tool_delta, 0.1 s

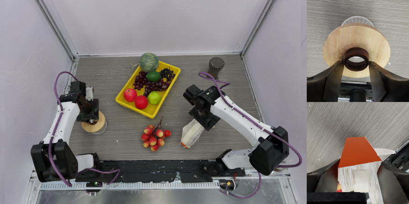R 202 803 355, 29 93 21, 65 -3 -76, 64. L -334 838 398, -5 95 31, 99 2 11, 43. Camera 952, -3 86 50, 100 3 0

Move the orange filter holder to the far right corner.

R528491510513489467493 L492502527500500500457
